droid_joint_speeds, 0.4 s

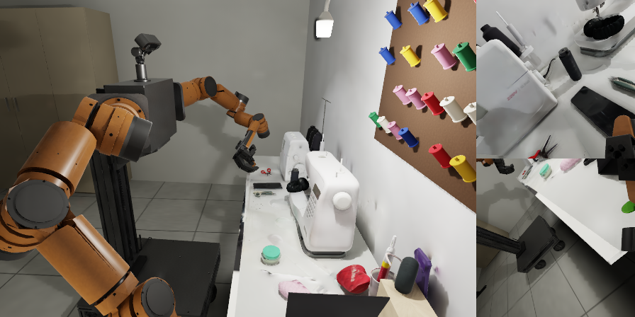R joints 67 -36 75 61 -10 -18 -43, 438 -848 43, -2 76 -65, -1 65 76, 4, tips -96 -84 137, -83 -92 131, -49 -94 127, -37 -90 42, -19 -109 35. L joints -106 -37 -66 97 -120 -67 -45, 392 262 125, 67 3 -74, 5 -100 0, 44, tips -97 76 147, -100 121 152, -75 138 149, -37 91 42, -19 109 34. Camera 456 -1215 715, -10 93 -34, 99 10 0

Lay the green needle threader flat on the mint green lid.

[-0.12, 0.07, 0.05, 0.12, 0.04, -0.04, 0.03, 0.98, 0.000, 0.000, 0.000, 0.000, 0.000, 0.000, 0.000, 0.000, 0.000, 0.000, 0.000, 0.000, 0.000, 0.000, 0.000, 0.00, 0.00, 0.00, 0.00, 0.00, 0.00, 0.00, 0.71, 0.000, 0.000, 0.000, 0.000, 0.000, 0.000, 0.000, 0.000, 0.000, 0.000, 0.000, 0.000, 0.000, 0.000, 0.000]
